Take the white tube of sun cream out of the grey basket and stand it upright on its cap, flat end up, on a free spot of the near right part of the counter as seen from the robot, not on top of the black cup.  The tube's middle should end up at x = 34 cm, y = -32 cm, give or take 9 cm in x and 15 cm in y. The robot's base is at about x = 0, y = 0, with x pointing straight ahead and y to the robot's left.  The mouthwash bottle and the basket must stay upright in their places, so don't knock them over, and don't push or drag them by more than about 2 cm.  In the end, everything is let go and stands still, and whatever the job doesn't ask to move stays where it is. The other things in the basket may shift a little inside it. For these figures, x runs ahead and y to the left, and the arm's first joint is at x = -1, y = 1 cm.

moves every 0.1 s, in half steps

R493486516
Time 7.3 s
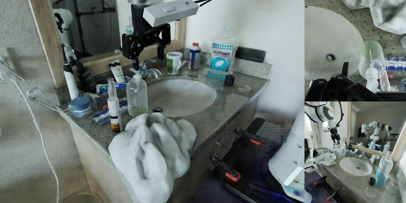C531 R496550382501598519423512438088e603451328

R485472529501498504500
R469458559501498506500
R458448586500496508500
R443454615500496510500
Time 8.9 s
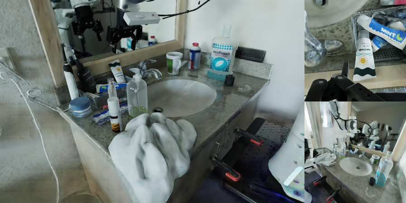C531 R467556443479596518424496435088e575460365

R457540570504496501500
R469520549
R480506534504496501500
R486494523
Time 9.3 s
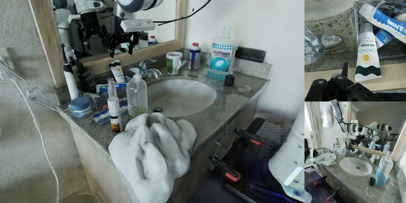C531 R464561448479596518425496434088e570464370

R491490518504496501500
R495488515
R496492513
R498494513
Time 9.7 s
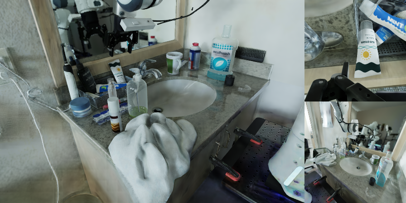C531 R463560449478596519425496434088e570465371

R498498509
R499500504
R498502502
hold
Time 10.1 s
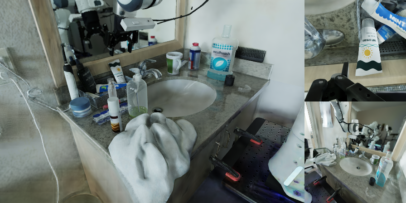C531 R463560450478596519426497433088e570465371

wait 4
R486516513500502500500
R474532525502506498500
R461558540502508498500
R450578549500512498500
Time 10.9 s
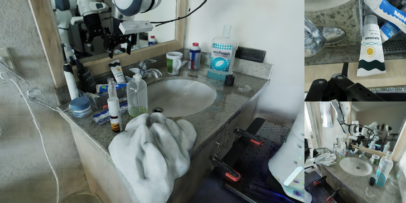C531 R461564453480596520426498433088e567468374

R454586544500512500500
R458582537498510500500
R469566527498508502500
R477550519500508502500
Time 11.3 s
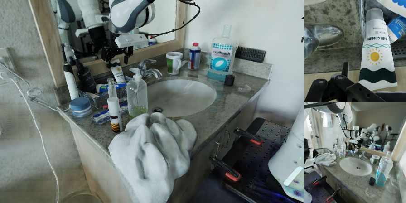C531 R456577458480596520424498435088e560476380

R484534513500506502500
R487524509500506502500
R493514504500506502500
R496508503500506500500
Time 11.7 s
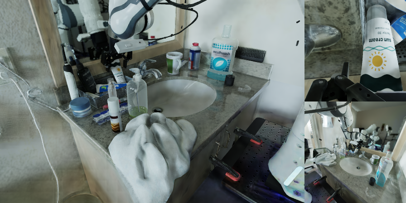C531 R454582459480596520424498435088e558479382

R500502500500508500500
R500498500500508500500
R500498500500508500460
R500498500498506500460
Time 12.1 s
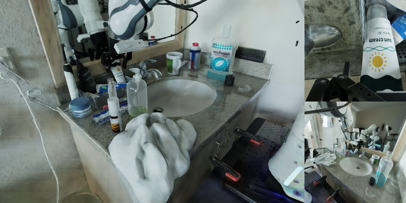C531 R454582459480596521424498435079e558479382

R500498500498506500460
R500498500498506500460
R502500500500504500460
R502502498500502500460
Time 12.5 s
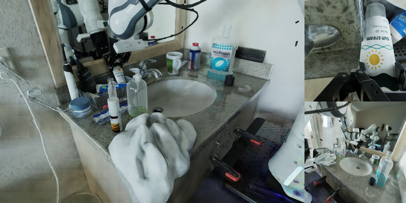C531 R454581460480596521423498437043e558479382

R504502497500500498460
R504504497500500498460
R504504497500500498460
R504504497500500498460
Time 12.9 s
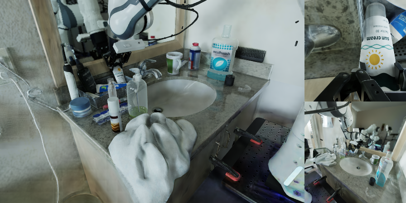C531 R454581460480596521422498437042e558479381

R504504497
R504504497
R504502497
R504502497
R507488495500500502490
R509474492503500504490
R511450492508500509490
R512428489513500514490
R518392486516500517490
R523366483518500519490
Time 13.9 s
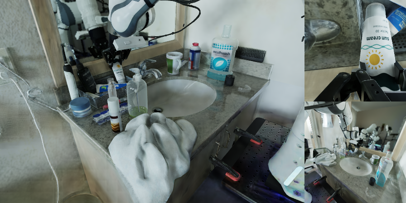C531 R453574459476594525422497437042e561475379

R538354476513500516490
R551354471508500511490
R559374468505500507490
R560394466
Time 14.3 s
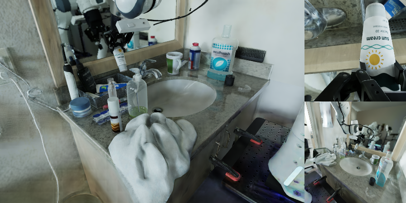C531 R457558459473591531422498437042e567467372

R546430466
R531458469497496505490
R517478474497496505490
R508488480497494505490
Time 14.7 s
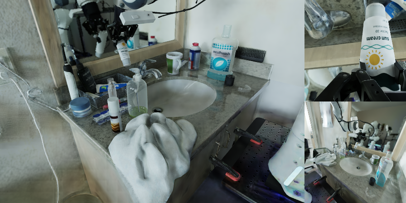C531 R462551457474591532421499438042e572463368

R505488483497494505490
R503484485497494507490
R504482487499496506490
R503484493
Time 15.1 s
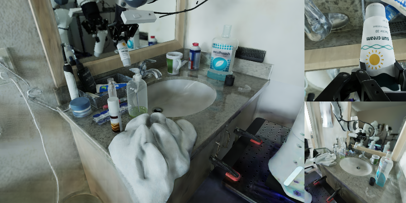C531 R463550455472591530422497437042e573462367

R501490496
hold
R496502501
R496504503
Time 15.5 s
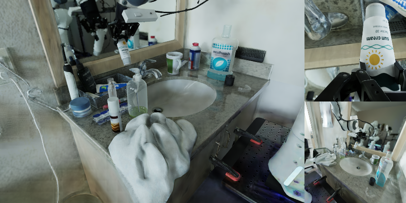C531 R463549454471591530423496437042e574461366

R496502503
R497502505
R497502505
R496502503
R496502503
R495502503
R495502503
R495502503
R495502503
R495500503
R496500503
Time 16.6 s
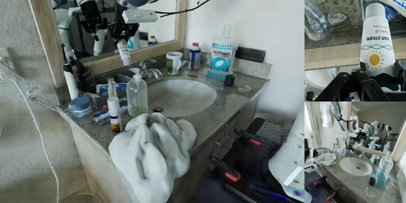C531 R463549454471591530423496437042e574461366

R496498503
R496498503
R496498503
hold
hold
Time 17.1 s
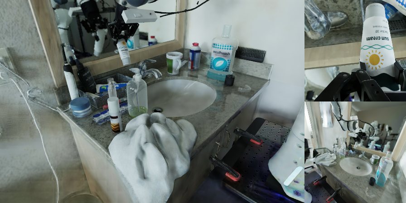C531 R463549455470591530423496437042e574461367

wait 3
R524500495502506498490
R546500493504514497490
R584500490507526496490
R619498485513536495490
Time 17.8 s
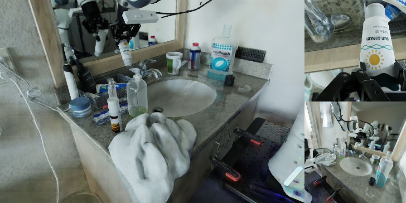C531 R466550456473591533419497442042e575460365

R650494476517542495490
R669490467520546496490
R678488461520548496490
R681490458520550498490
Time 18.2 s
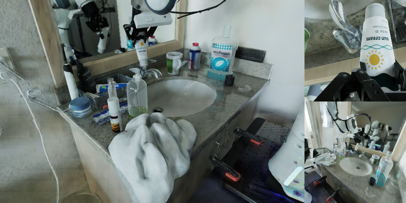C531 R486549455485588545408504462042e584455357

R681492456520550498490
R683494456520550498490
R685494457520550496490
R686494461522552496490
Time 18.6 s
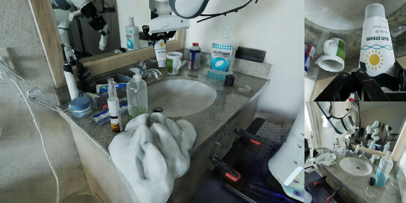C531 R506549452496584554402507482042e593452348

R686492463522552496490
R682492464522552496490
R680492462522550496490
R678490461523550493490
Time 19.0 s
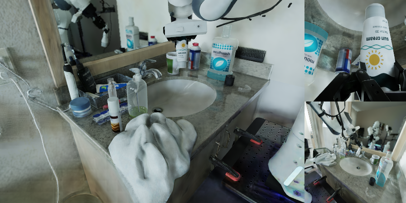C531 R532549449514579559401509512042e602451336

R678492461523550493490
R676494463523550493490
R675502465525550493490
R673508466525550493490
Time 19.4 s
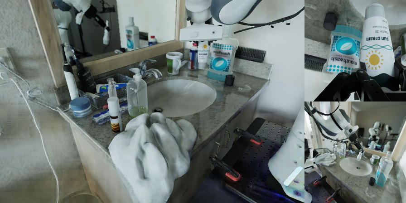C531 R556550446532574560408510537042e607452327

R669526467525548493490
R662538466525548493490
R649560469525548491490
R635576471523548491490
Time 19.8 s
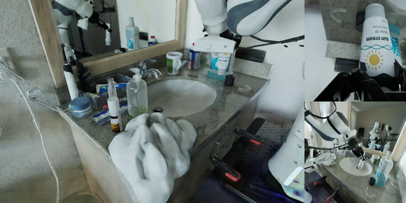C531 R575555443546568557418507557042e608452322

R606580477521540492490
R582582484517534493490
R557572491513522493490
R542562496509512494490
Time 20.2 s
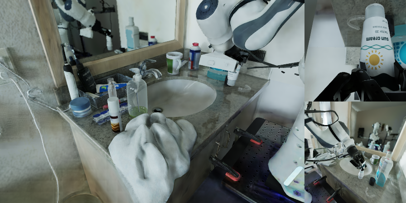C531 R588568440558563552431504572042e603451329

R532548498507506495490
R526538497505502497490
R518524497
R513514495
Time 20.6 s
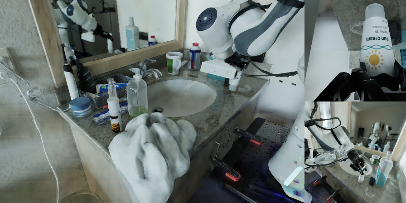C531 R591573440560562551433504574042e600451334

R509508496
R509504496
R509504496
R509504496
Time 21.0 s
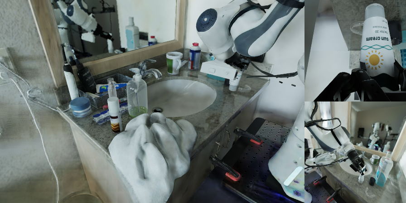C531 R591573440560562551433504574042e600451335

R507504496
R505504495
R504500497
hold
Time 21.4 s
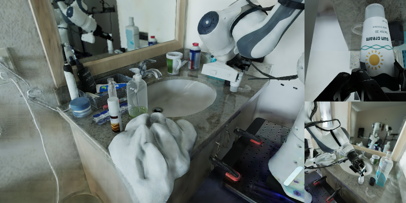C531 R592574439560561552432503573042e600451335

hold
R500496500
R500496500
R500496500
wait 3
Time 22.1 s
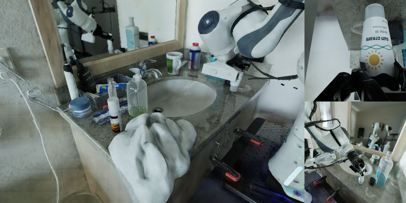C531 R592574439559561553432503573042e600451334

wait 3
R500506500
R500512500
R500518500
R500522500
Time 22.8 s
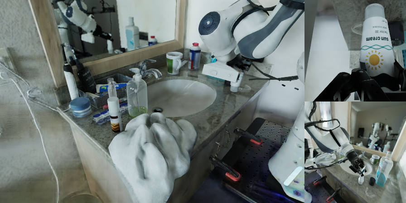C531 R592574439559561553432503573042e600451334

R498526502
R498530502
R497532505
R497534505
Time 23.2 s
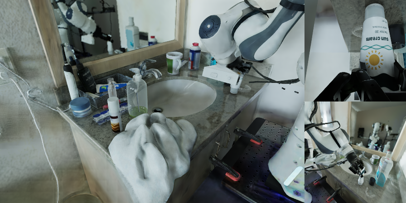C531 R593577439559560553431503573042e600451336

R497528505
R497520505
R500500500500500500490
hold
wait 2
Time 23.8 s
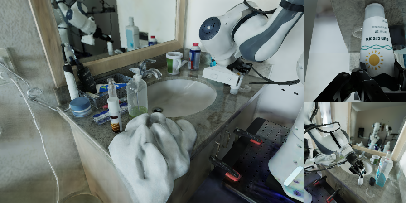C531 R593577439559560554431503573042e599451337

R500500500500500500540
R500500500500500500540
R500500500500500500540
R500500500500500500537
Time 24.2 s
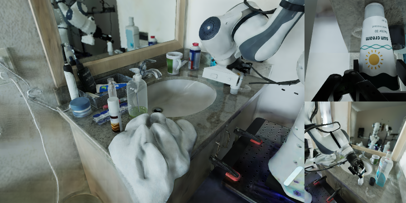C531 R593577439559560554431503573065e599451336

R500502500500500500528
R500502500500500500518
R500502500500500500508
hold
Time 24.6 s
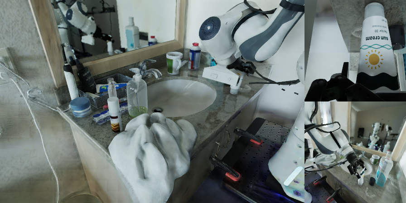C531 R593577439559560554431503572088e599451336

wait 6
R493492493
R485482487
R475468476
R469454465
R458436451
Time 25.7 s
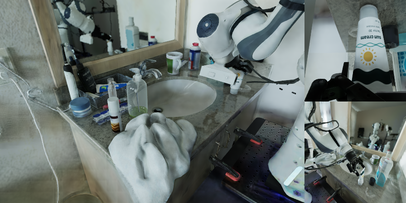C531 R588574437558561555431501572087e600451332

R454420442
R455416438
R459418439
R478444451495500495500
